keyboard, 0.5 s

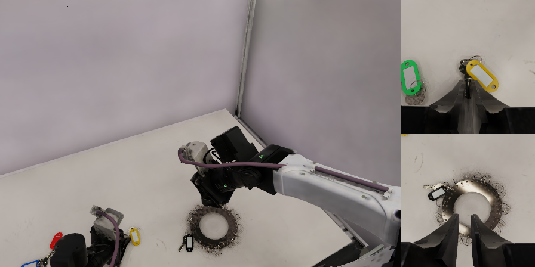R 16 567 388, -58 75 30, 46 0 89, 16. L -208 693 347, 36 37 86, 92 -1 -38, 6. Camera 714, 0 66 75, 100 0 0

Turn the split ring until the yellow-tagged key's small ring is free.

R> x1 L> z12
